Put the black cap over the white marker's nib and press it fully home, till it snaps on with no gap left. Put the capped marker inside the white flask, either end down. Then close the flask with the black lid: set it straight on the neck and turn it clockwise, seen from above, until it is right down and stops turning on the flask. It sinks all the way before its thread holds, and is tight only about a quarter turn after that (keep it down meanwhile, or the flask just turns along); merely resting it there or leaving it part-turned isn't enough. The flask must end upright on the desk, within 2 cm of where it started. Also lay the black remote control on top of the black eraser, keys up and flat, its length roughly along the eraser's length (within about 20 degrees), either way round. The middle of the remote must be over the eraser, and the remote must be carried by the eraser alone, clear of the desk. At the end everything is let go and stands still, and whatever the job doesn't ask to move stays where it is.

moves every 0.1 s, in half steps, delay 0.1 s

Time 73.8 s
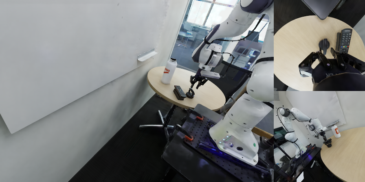C533 R643623473499600499400499496044e626471399

R502544510503504496500
R502542514
R502540514
R502538514
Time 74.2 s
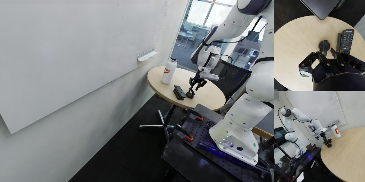C533 R643626472499600499400499498044e625473401

R502538514
R502534516
R502530516
R501524518
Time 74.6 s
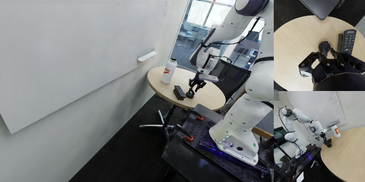C533 R643629472500600499400500498044e624474403

R501520520
R501520520
R501518520
R502518516
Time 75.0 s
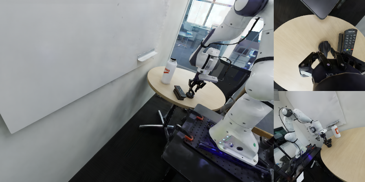C533 R643630473500600500400500498044e624475404

R502514510
R501508506
R502502502
hold
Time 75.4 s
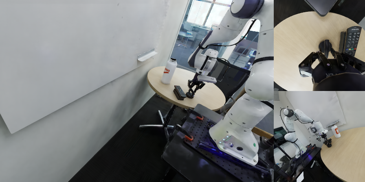C533 R644632474501600500400501498044e623477406

R500496500
R498494498
R498496498
R498496498
R498496498
R498496498
R498496498
R498496498
R498496498
R498496498
R498496498
R499498496
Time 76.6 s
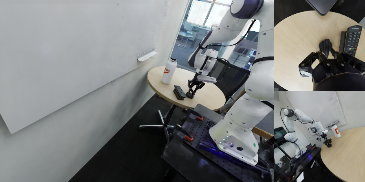C533 R644632475501600500400501498044e623477406

R499498496
R499500494
R499500494
R499500494500502502460
R499500496500502502460
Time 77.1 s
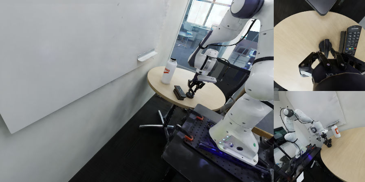C533 R644632474501600500400501498040e624477406

R498500498500500502460
R500500500500500500470
R500500500500500500480
R500500500500500500483
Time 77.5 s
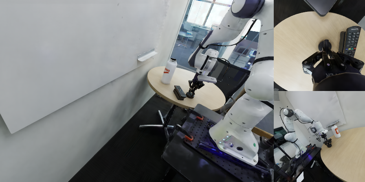C533 R643632474500600500400500499018e624476405

R500500500500500500483
R500500500500500500483
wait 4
R500480500
R500460500
R500434502
R498414498
R490402502498494500490
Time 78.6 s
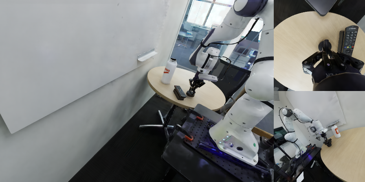C533 R644625476500600501400500498018e625473401

R481398505496488499490
R470400514496478499490
R464404523496472497490
R456406538498462498490
